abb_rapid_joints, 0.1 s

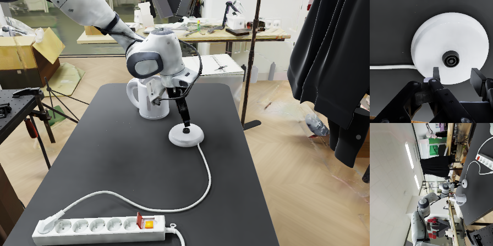R joints 10 66 0 -75 2 154 -2, 759 140 76, 21 4 -98, -18 98 1, 48. Camera 742 -710 624, 1 84 -55, 100 -2 0
MoveAbsJ [10.4,66.1,0.1,-75.3,1.7,153.6,-2.4], vmax, fine, tool0;
g_MoveTo 47.6;

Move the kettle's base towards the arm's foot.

MoveAbsJ [10.5,70.0,0.0,-72.0,1.7,154.4,-2.3], vmax, fine, tool0;
g_MoveTo 48.1;
